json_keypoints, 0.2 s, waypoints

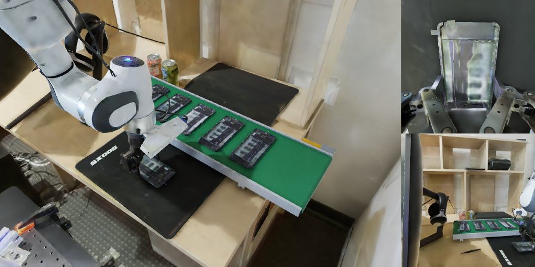R 446 -10 23, -1 1 -100, 100 -3 -1, 76. Camera 102 -468 646, 60 44 -67, 59 -81 -1
{"arm": {"points": [447.0, -11.8, 143.0, 398.4, -8.7, 23.4, 494.0, -11.5, 22.7]}}

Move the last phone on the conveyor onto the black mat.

{"arm": {"points": [455.0, -11.7, 135.0, 427.1, -10.7, 15.0, 482.7, -11.5, 15.0]}}
